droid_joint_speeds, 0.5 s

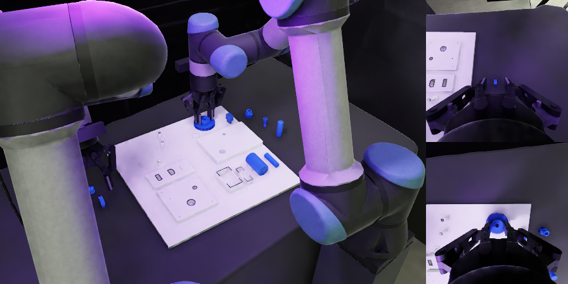R joints -190 -67 114 -137 -90 -3, 551 -214 38, 0 0 -100, -13 -99 0, 31. L joints -202 -64 102 -101 -97 166, 474 168 57, -47 6 -88, 12 99 0, 43. Camera -272 427 835, 59 -48 -65, -63 -77 0

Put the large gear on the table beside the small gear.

[0.00, -0.09, -0.04, 0.13, 0.00, 0.00, 1.00, 0.00, 0.00, 0.00, 0.00, 0.00, 0.00, 0.49]
